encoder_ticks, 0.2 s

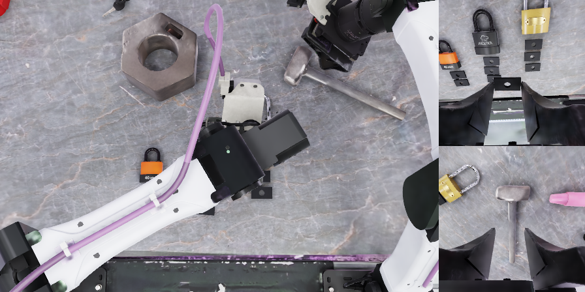R joints 8 123 113 -70 -22 -52, 427 -199 131, 11 40 -91, 90 -43 -8, 48. L joints -59 113 100 -67 -16 -54, 222 -28 132, 31 0 -95, -6 -100 -1, 41. Camera 142 -6 851, 15 0 -99, 1 -100 0
2143,3445,3334,1253,1797,1451,48,1375,3335,3184,1288,1868,1429,41

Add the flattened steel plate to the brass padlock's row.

2142,3445,3332,1255,1796,1451,48,1307,3373,3224,1264,1842,1330,31
